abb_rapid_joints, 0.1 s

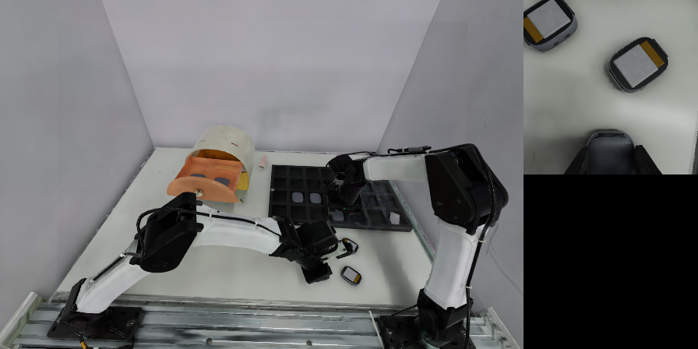R joints 21 111 73 -42 4 23, 361 -269 38, 17 0 -99, 3 100 1, 53. L joints -75 141 111 -28 1 0, 151 -176 26, 12 -52 -85, -97 -23 1, 40. Camera -174 2 672, 75 1 -66, 2 -100 2
T_ROB_R: MoveAbsJ [21.4,110.9,72.5,-42.1,3.9,23.1], vmax, fine, tool0;
T_ROB_R: g_MoveTo 52.7;
T_ROB_L: MoveAbsJ [-74.9,140.6,110.7,-28.1,1.4,-0.1], vmax, fine, tool0;
T_ROB_L: g_MoveTo 40.1;

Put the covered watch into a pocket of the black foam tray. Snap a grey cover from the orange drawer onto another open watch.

T_ROB_R: MoveAbsJ [21.4,110.9,72.6,-42.1,4.0,23.1], vmax, fine, tool0;
T_ROB_R: g_MoveTo 57.9;
T_ROB_L: g_MoveTo 64.8;
